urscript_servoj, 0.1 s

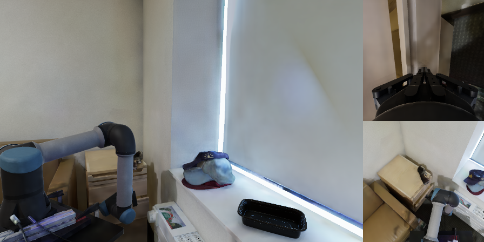R joints -194 -7 100 -201 -53 28, 614 137 -260, 39 53 -75, -45 -60 -66, 1. Camera -382 -807 506, 88 45 -13, 46 -89 2
servoj([-3.3926, -0.1307, 1.7472, -3.5021, -0.9173, 0.4953])
rq_move(252)

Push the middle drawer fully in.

servoj([-3.3786, -0.0653, 1.6591, -3.5576, -0.8315, 0.5557])
rq_move(254)
